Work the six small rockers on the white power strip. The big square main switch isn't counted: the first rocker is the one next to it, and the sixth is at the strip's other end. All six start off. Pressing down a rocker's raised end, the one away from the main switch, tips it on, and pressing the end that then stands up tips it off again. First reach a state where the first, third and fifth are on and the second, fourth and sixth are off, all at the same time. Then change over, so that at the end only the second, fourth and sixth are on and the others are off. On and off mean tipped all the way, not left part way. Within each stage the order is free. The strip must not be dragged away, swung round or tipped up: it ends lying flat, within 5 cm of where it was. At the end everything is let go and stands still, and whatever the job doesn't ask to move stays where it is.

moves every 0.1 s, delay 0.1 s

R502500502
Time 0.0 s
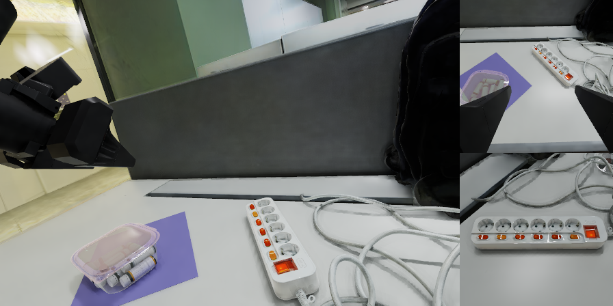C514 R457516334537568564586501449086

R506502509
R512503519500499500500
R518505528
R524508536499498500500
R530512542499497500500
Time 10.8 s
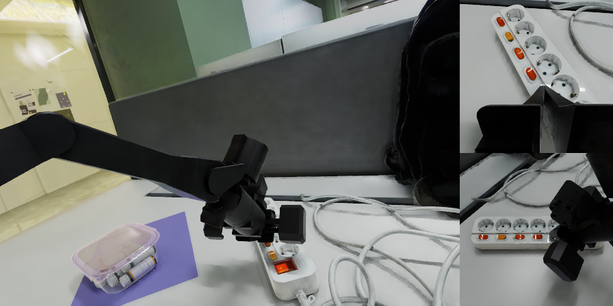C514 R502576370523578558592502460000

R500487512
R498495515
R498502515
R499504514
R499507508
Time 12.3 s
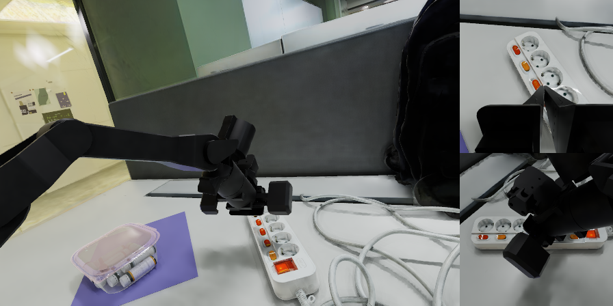C514 R501571385523578558592502461000

R499505514
R498504514
R499504512
R499506507
R500508502
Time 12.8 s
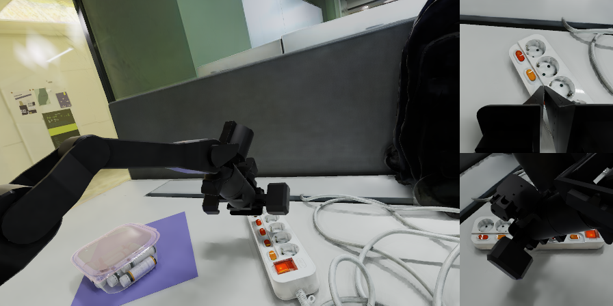C514 R500574391523578558592502461000

R499510500
R498511499
R499500499
R501489500
R501488506501500499500
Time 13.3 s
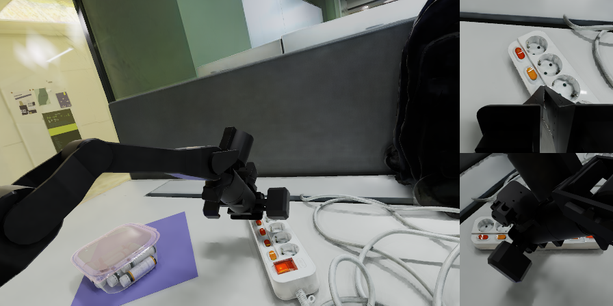C514 R500576391523579557592502460000

R499488513505500497500
R498495515507500497500
R497502515508500497500
R499502513508500497500
R500506507504500498500
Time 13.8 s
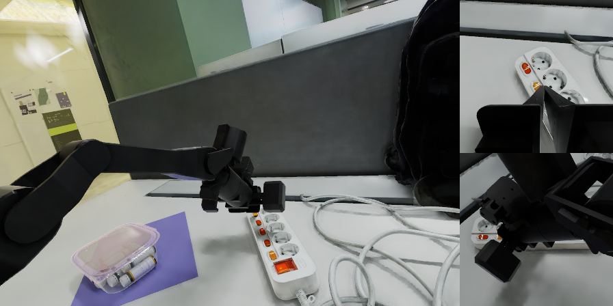C514 R500574397528570566592501460000

R500507503
R498510498
R498509496
R500499499
R500488503
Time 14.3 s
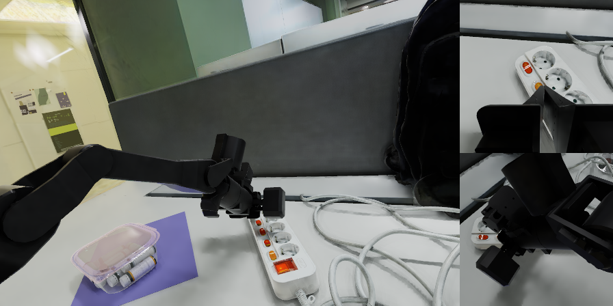C514 R499576397528569567592501460000

R500482514504500499500
R498480524508500497500
R498491523508500496500
R497500517506500497500
R499505513504500498500
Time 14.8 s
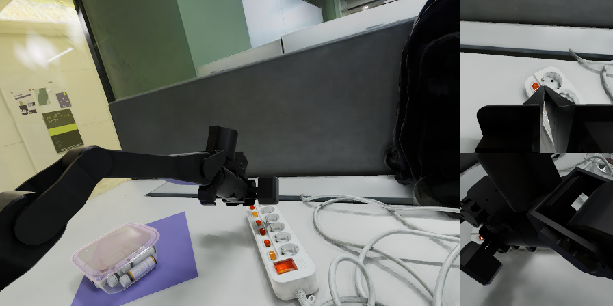C514 R498571406530561573592501461000

R499506511504501499500
R499503512504500498500
R498503511503500498500
R499503509503500499500
R500505505
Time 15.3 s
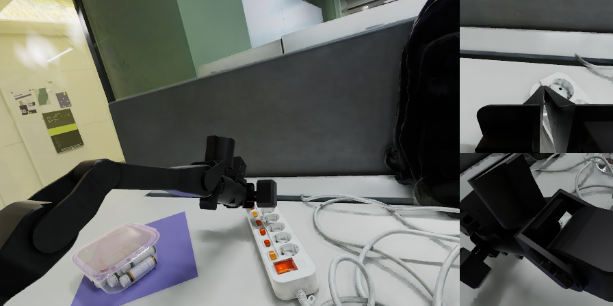C514 R498573411532557576592501461000

R500506502
R500506499
R499506500
R498506500
R498505500
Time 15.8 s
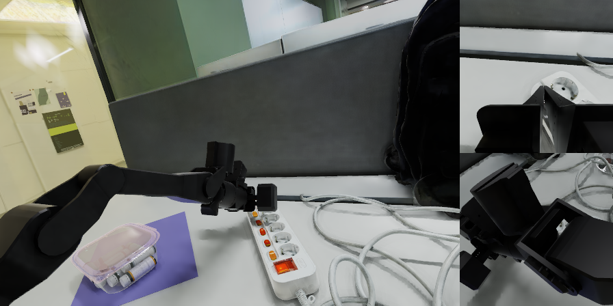C514 R498576411532555577592501460000

R499506499
R499504499
R500496500
R500489500
R501491500
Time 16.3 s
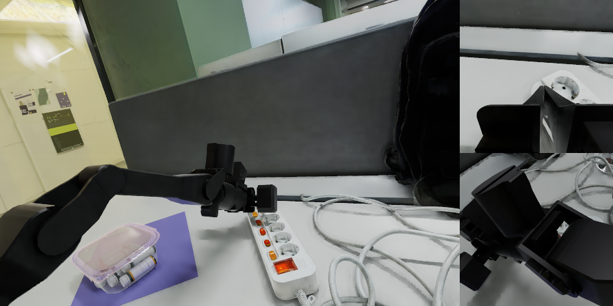C514 R498575411532556576592501460000

R501494501
R501498500
hold
hold
hold
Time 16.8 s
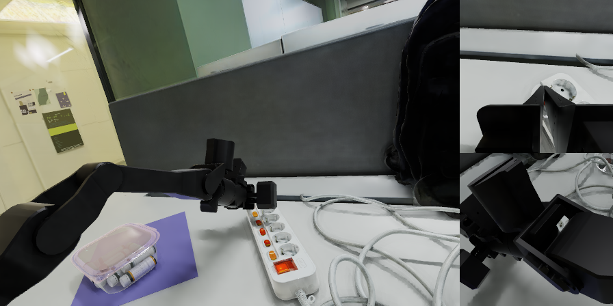C514 R498574411532556576592501460000

hold
R501493492499500500540
R501488482498500500540
R503480468497500501540
R504475459496500502540
R505470455496500502538
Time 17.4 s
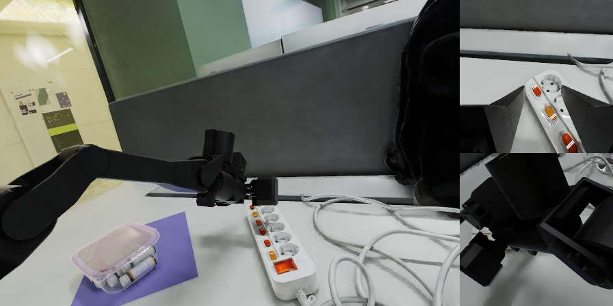C514 R499566400532559574592501460059

R504471454496500502527
R504472455496500502506
R503472455496499502500
R504471455497499501500
R504471454496500502500
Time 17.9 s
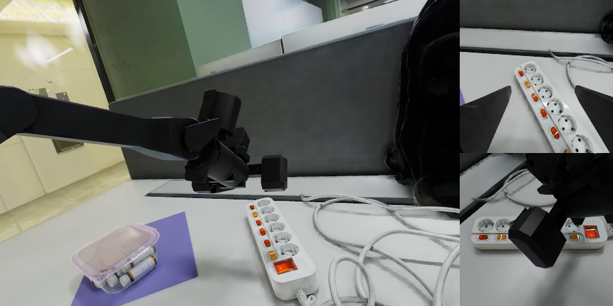C514 R502550378530564571592502460086

R503472455496500502500
R503472455496500502500
R503478464497500501500
R502482473498500501500
R500492487
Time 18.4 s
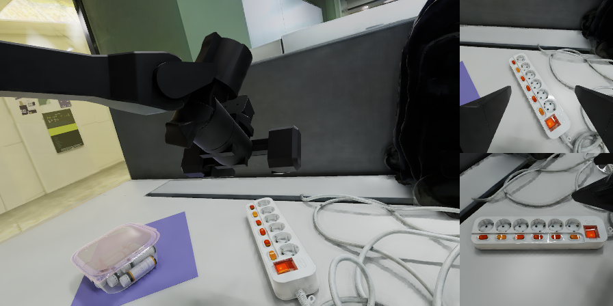C514 R504537359528569567591502460086

R500498496
hold
hold
hold
hold
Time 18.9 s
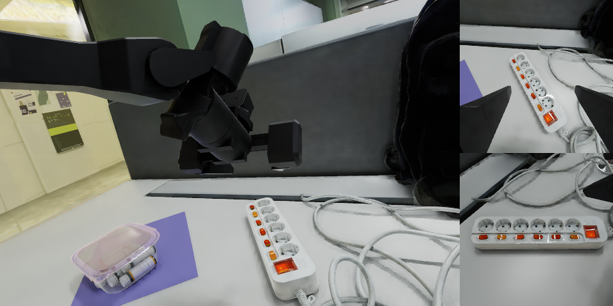C514 R504536358528569567592502460086

hold
hold
hold
hold
hold
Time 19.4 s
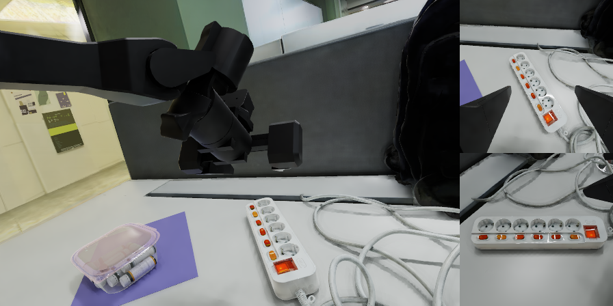C514 R504536358528569567592502460086

hold
hold
hold
hold
hold
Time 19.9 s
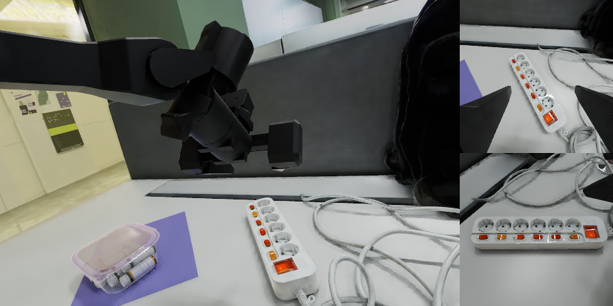C514 R504536358528569567592502460086

done
